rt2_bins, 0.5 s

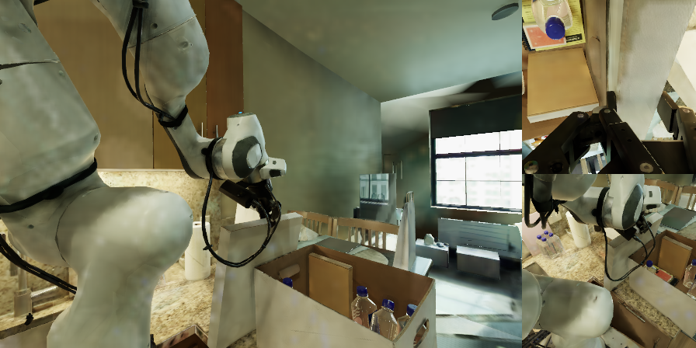R 454 37 400, 49 13 -86, 21 94 26, 40. Camera -105 -348 547, 81 59 0, 59 -81 -2

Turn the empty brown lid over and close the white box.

0 131 137 146 126 129 128 255
